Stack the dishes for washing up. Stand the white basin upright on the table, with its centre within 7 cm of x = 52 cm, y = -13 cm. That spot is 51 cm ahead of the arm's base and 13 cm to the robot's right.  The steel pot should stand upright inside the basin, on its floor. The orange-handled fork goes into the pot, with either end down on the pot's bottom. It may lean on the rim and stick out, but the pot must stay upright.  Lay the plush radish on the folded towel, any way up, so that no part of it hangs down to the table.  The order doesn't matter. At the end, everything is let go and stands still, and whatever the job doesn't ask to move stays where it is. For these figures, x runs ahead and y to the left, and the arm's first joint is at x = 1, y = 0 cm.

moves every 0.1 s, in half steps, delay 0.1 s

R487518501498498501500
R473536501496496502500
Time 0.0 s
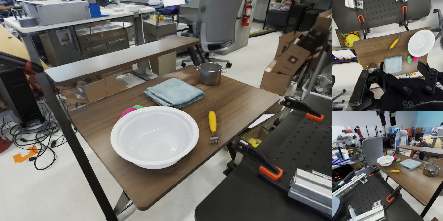C535 R554505364482598504416487447087e638410271

R442576502489486506463
R414610502484480509463
R397636504477472513467
R391650510473468513477
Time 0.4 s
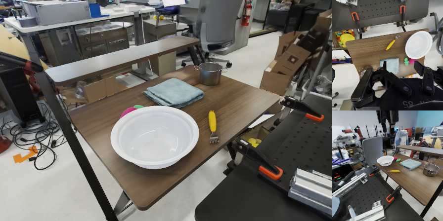C535 R547514362479598499420482442068e632408278

R389650518469464515487
R385648527470460516500
R382648531470460516500
R380648530472460515500
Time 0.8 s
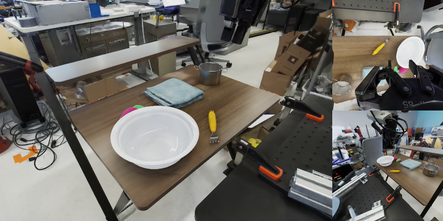C535 R533536361474594480433467434050e614409297

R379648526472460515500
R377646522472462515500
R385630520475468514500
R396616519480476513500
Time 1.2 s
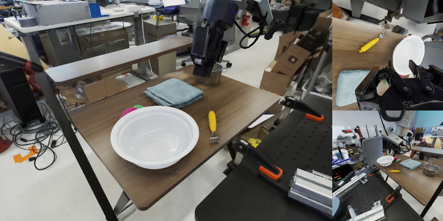C535 R519557362474589463448454428050e592419315

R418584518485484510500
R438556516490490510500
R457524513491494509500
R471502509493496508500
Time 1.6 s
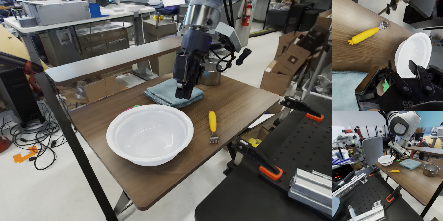C535 R509571363475586455455449427050e579432325

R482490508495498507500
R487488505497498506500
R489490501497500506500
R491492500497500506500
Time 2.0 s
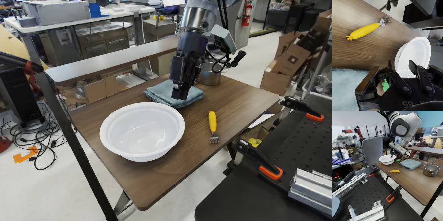C535 R507572364475585454457448427050e578434327

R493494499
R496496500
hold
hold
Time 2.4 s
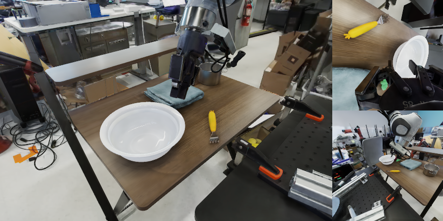C535 R506571364473584453458446427050e579434327

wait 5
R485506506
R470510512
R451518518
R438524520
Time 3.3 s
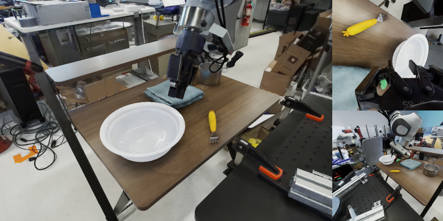C535 R504571365472584453459445427050e578435328

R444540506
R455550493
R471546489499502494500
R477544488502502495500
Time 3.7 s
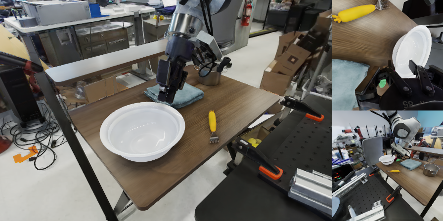C535 R497576365472583452460444427050e574440330

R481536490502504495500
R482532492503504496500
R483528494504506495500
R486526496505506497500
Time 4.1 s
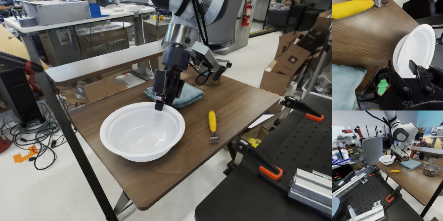C535 R495580363473582450461443428050e572444331

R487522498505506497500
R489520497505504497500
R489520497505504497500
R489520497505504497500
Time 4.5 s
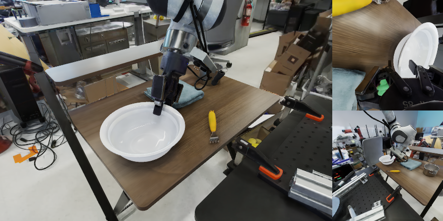C535 R494583361473583451460444428050e571445331

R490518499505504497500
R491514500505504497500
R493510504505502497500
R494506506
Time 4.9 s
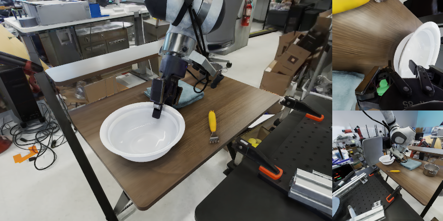C535 R494585360473583451460444428050e570446331

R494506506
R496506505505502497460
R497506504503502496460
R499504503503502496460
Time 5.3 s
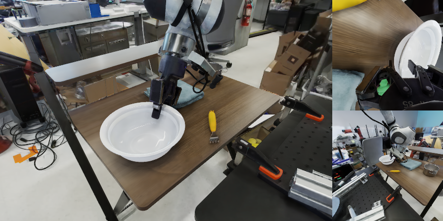C535 R493585361472583452460445427042e570447331

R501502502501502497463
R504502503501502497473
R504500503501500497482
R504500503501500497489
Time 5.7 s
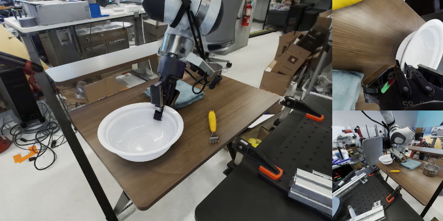C535 R492586361473584453458445427011e569447331

R504498503500500500489
R503498501500500500489
hold
hold
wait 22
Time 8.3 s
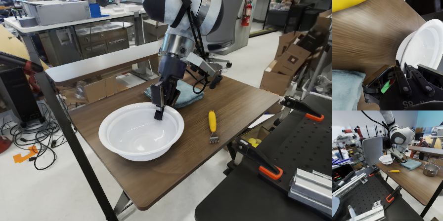C535 R493586361473584453458446428011e569447331

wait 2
R501476497
R499456498
R505438502
R512428505
R545438528499498498490
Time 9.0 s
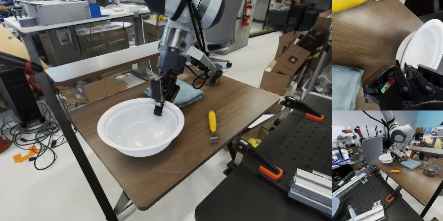C535 R493581361473584453459446427011e571444330

R576452551498496496490
R610470574498494496490
R627482590497492499490
R634492593497490499490
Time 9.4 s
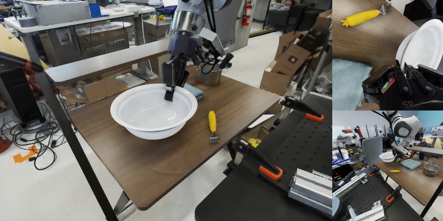C535 R503574369475584453460446426011e577439331

R632496594498488501490
R626498592498484501490
R620500593500484500490
R616502598500482500490
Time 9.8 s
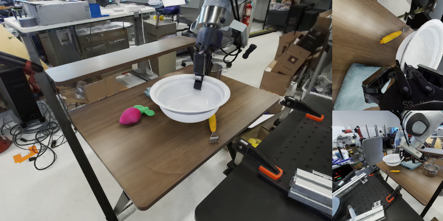C535 R522573381477584451463446425011e583438336

R612506603501482502490
R611514605499482503490
R613522609498482501490
R614530611498484501490
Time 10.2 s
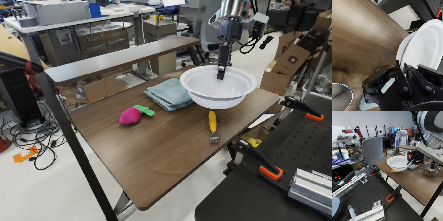C535 R544571396481584450470446421011e590439342

R613536613498484501490
R606542608500484500490
R599546605500486500490
R572552584499488498490
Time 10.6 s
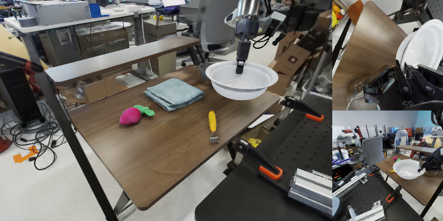C535 R564573410483584448475446420011e596446349

R546558566497490499490
R518560545497492499490
R500562530499492498490
R493556520500494500490
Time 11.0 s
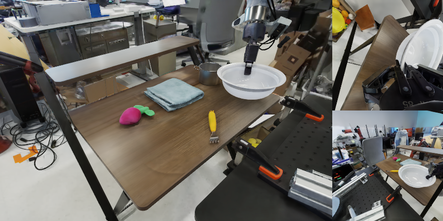C535 R573579417485584448476445420011e599453355

R491550516
R489538517
R488528520
R488522520
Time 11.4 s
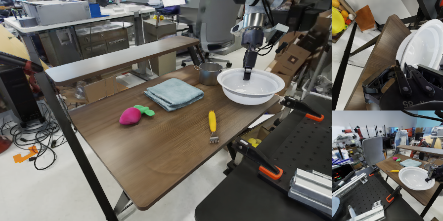C535 R573584417486583446477445420011e598457357

R488518520
R489518517
R490518515
R491518512
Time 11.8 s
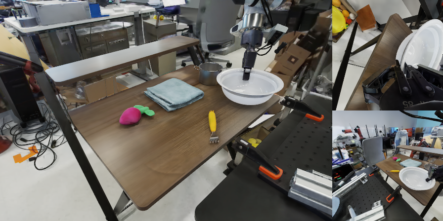C535 R573584418486584447478445420011e598458357

R491514509
R494508506
R495502503
R496502500
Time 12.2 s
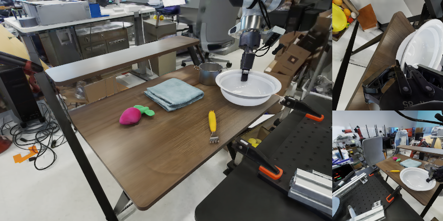C535 R572586420486584447479445419011e598461358

hold
hold
hold
hold
hold
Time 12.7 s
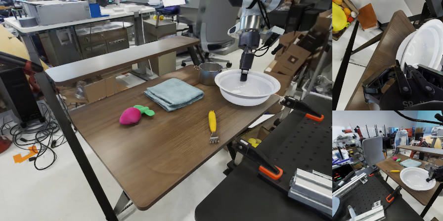C535 R572586420486584447479445419011e598461358

hold
hold
hold
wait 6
R502502499499500498535
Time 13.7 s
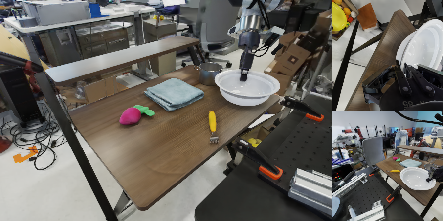C535 R571586420486584447479445419011e597461358

R502502499499500498535
R502502499499500498534
R501496502502500499525
R501490506502500499515
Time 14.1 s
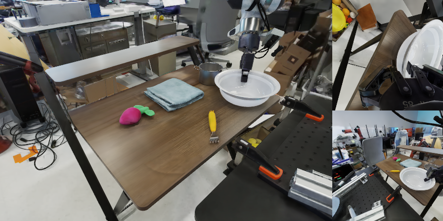C535 R572588419486583446479445420035e597462358

R501488506503500501506
R501488506
R500488504
R499490503
